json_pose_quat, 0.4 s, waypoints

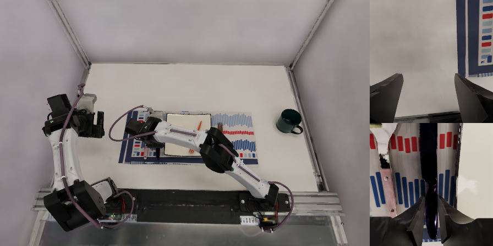R 245 139 24, 48 -4 -88, -1 -100 4, 17. L 236 381 154, 54 -7 -84, -12 -99 1, 70. Camera -168 5 942, 49 1 -87, 2 -100 0
{"right": {"position": [0.245, 0.139, 0.024], "rotation": [0.022, 0.969, 0.002, 0.245], "gripper": 0.017}, "left": {"position": [0.236, 0.381, 0.154], "rotation": [0.023, 0.958, -0.054, 0.282], "gripper": 0.070}}

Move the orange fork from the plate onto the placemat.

{"right": {"position": [0.247, 0.142, 0.020], "rotation": [0.016, 0.969, -0.001, 0.247], "gripper": 0.032}, "left": {"position": [0.235, 0.381, 0.153], "rotation": [0.025, 0.958, -0.053, 0.281]}}
